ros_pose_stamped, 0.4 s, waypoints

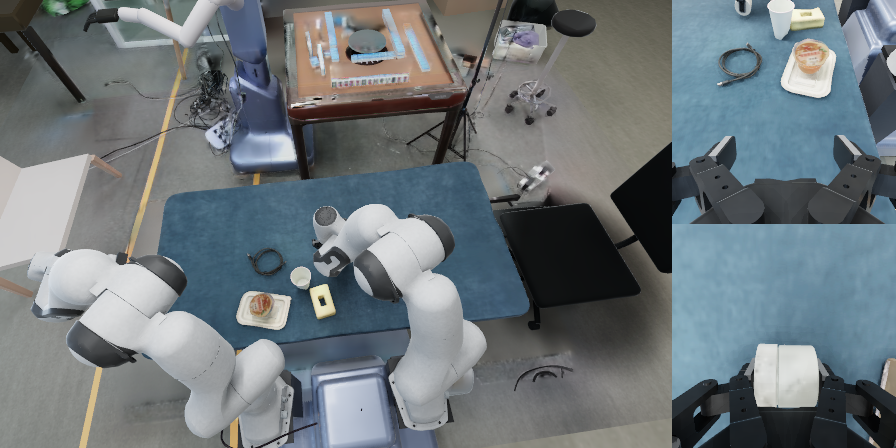R 497 -17 40, 17 -3 -98, 3 -100 4, 44. L 348 547 197, 1 -71 -71, -100 -2 0, 85. Camera -101 -3 1233, 50 -3 -86, -11 -99 -3
right_pose: {position: {x: 0.4968, y: -0.0175, z: 0.0397}, orientation: {x: 0.996, y: 0.015, z: 0.087, w: 0.017}}
right_gripper: {position: 0.0440}
left_pose: {position: {x: 0.3481, y: 0.5472, z: 0.1966}, orientation: {x: 0.661, y: -0.645, z: 0.273, w: 0.269}}
left_gripper: {position: 0.0848}

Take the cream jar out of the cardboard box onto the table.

right_pose: {position: {x: 0.5056, y: -0.0119, z: 0.0313}, orientation: {x: 0.995, y: 0.016, z: 0.093, w: 0.008}}
right_gripper: {position: 0.0618}
left_pose: {position: {x: 0.3481, y: 0.5472, z: 0.1965}, orientation: {x: 0.660, y: -0.646, z: 0.274, w: 0.269}}
left_gripper: {position: 0.0850}
